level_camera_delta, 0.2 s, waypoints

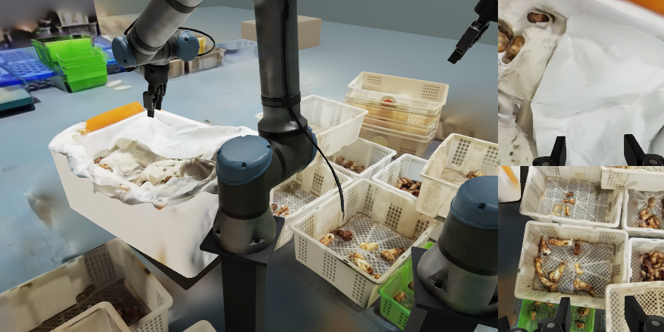R 564 227 946, -27 93 23, 64 0 77, 50. L -318 434 1073, -22 97 11, 17 -7 98, 54. Camera 979, 0 52 86, 100 0 0

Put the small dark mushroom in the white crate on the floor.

R500500500500500500499 L435508464504514504500
